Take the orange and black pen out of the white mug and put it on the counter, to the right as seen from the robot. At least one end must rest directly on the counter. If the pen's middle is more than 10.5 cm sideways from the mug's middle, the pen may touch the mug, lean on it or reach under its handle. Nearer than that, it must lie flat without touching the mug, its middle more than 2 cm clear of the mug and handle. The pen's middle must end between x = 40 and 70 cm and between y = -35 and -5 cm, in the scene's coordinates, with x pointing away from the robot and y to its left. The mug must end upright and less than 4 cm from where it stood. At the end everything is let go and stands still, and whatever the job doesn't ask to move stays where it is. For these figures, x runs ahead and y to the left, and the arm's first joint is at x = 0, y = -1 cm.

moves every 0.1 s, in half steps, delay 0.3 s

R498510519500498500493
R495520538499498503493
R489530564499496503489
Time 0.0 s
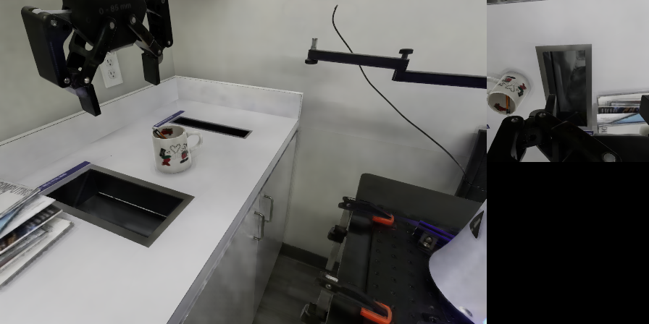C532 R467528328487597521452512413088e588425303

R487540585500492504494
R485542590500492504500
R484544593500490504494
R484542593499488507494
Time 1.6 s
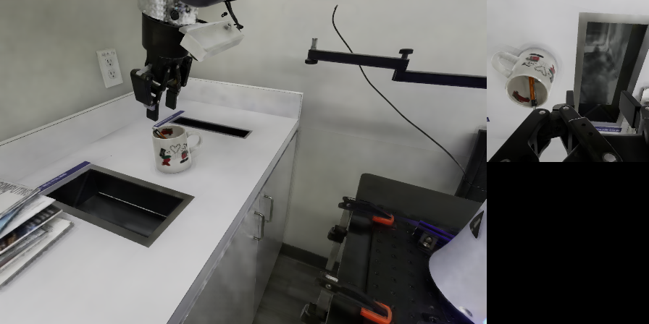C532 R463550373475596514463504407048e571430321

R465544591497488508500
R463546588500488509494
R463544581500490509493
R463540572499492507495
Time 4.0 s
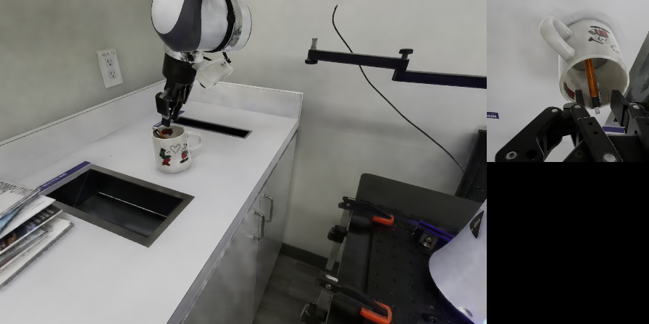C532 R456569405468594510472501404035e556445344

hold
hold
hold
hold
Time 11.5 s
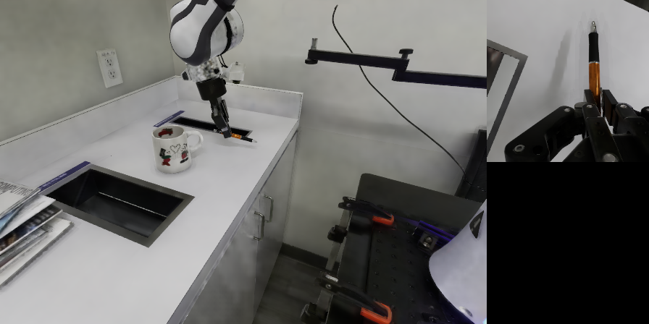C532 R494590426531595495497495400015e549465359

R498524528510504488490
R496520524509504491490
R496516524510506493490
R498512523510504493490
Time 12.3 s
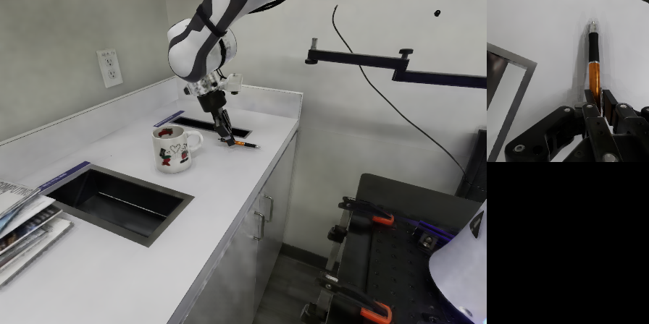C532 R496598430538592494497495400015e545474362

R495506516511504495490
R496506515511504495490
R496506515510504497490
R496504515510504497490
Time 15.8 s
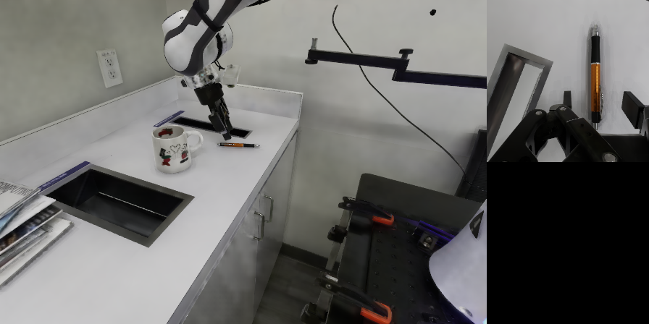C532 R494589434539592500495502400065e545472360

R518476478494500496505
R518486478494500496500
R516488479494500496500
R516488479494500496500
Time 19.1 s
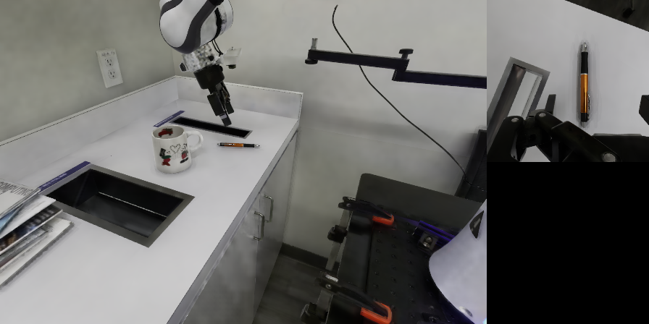C532 R496580432540591497495499400088e547466358

hold
hold
hold
hold
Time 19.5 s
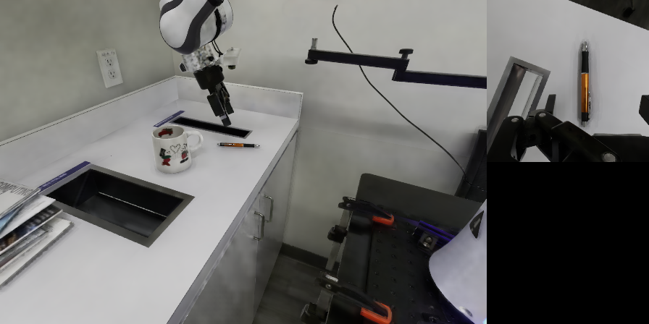C532 R495580432540591497495499400088e546466359

done
